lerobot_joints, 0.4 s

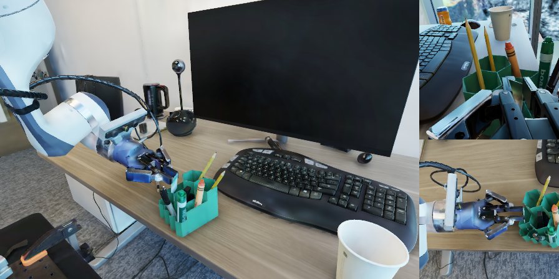R joints 26 50 5 -102 -68 89 -21, 553 51 99, 16 -96 -25, -99 -15 -8, 21. Camera 258 -332 388, 70 60 -38, 64 -77 -4
{"j1.pos": 25.8, "j2.pos": 50.0, "j3.pos": 5.3, "j4.pos": -101.6, "j5.pos": -68.5, "j6.pos": 89.4, "j7.pos": -21.1, "grip.pos": 23}

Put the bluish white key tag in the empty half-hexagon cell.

{"j1.pos": 25.6, "j2.pos": 52.7, "j3.pos": 5.2, "j4.pos": -99.7, "j5.pos": -69.2, "j6.pos": 90.3, "j7.pos": -20.3, "grip.pos": 0}
